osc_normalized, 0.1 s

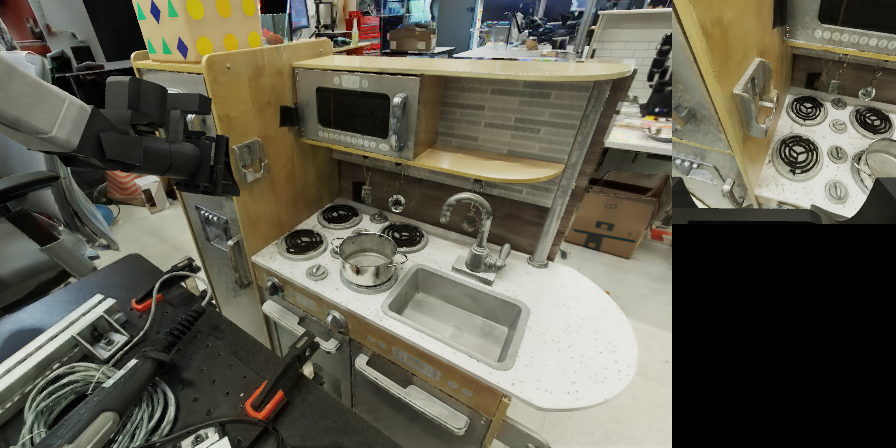R 476 194 307, 84 23 -48, 28 -96 3, 49. Camera 194 -328 580, 63 55 -54, 64 -77 -4

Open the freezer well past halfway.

[-0.013, 0.012, 0.005, 0.003, 0.003, 0.002, -0.34]
